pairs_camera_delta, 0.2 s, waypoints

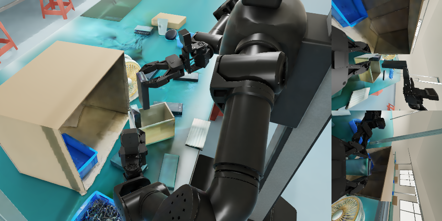R -91 -115 940, -92 38 -13, -37 -64 67, 66. L -121 78 933, -12 -49 86, 99 -8 9, 30. Camera 872, 0 -73 -69

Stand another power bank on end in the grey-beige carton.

R: position x=+1 y=+15 z=+13 rotation rx=-0.4 ry=-0.4 rz=+0.4 grip=-20 | L: rotation rx=+0.0 ry=-0.1 rz=-0.1 grip=-1
